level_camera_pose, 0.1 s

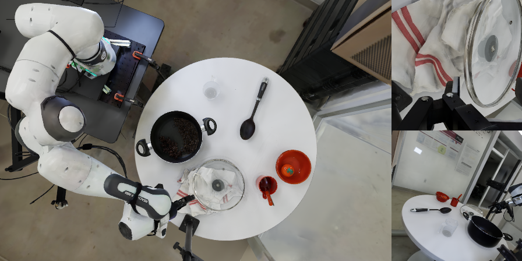R -29 1179 -245, 61 78 14, 62 -58 53, 63. Camera 1333, 0 100 5, 100 0 0
R493795189561578514562442553063

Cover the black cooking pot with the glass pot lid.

R497800190561578513561443555063
